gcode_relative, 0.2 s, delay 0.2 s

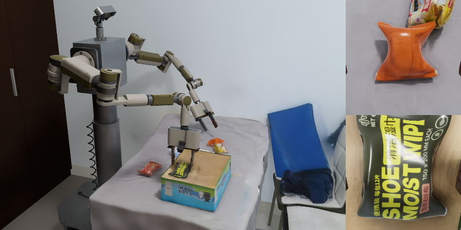R 571 -284 160, 0 -14 -99, -100 -1 1, 83. L 555 327 108, 59 -32 -74, -49 -87 -1, 84. Camera 1032 -1676 937, -32 88 -34, 94 34 0

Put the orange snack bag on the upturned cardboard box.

T1 G91 G1 X-46.2 Y26.1 Z-1.0 A-3.3 B2.0 C-0.8 S84.0
T2 G91 G1 X13.9 Y-8.2 Z-27.5 A0.1 B-0.2 C0.1 S78.7
